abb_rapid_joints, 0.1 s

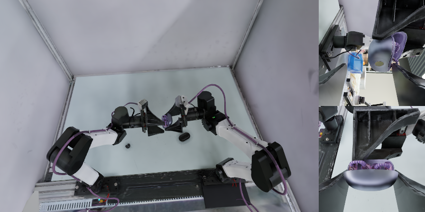R joints 24 68 41 7 -65 -17, 213 -46 228, -1 99 -14, 100 1 -1, 64. L joints -34 90 34 52 54 -88, 202 -22 210, 4 -100 -3, 2 -3 100, 70. Camera -186 2 956, 56 -3 -83, -7 -100 -2
T_ROB_R: MoveAbsJ [24.4,67.7,40.8,7.1,-65.3,-17.3], vmax, fine, tool0;
T_ROB_R: g_MoveTo 64.1;
T_ROB_L: MoveAbsJ [-34.1,90.4,33.8,52.4,53.7,-88.3], vmax, fine, tool0;
T_ROB_L: g_MoveTo 69.7;

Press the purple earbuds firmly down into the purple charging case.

T_ROB_R: g_MoveTo 23.0;
T_ROB_L: MoveAbsJ [-34.3,90.4,34.5,52.7,53.4,-88.6], vmax, fine, tool0;
